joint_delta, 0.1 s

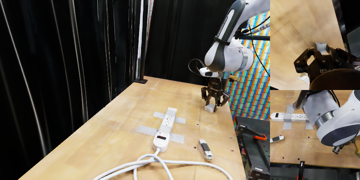R joints -24 21 -12 -151 28 170 -121, 301 -274 15, 0 0 -100, -84 54 0, 43. Camera 430 578 426, 29 -87 -40, -94 -33 4

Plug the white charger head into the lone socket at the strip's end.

R508495492499497496510460
